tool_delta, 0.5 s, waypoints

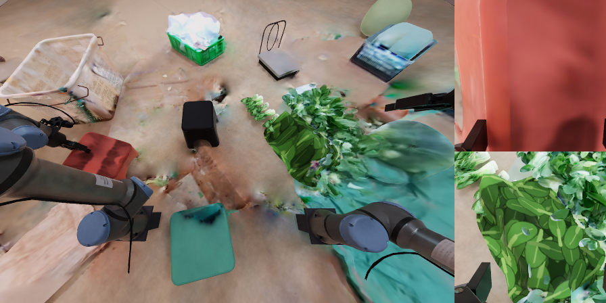R 556 322 294, 2 86 50, 100 -1 -2, 87. L -813 640 294, -5 100 1, 98 5 -17, 88. Camera 938, -1 91 41, 100 1 0

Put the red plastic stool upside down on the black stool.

L499532495518499500500
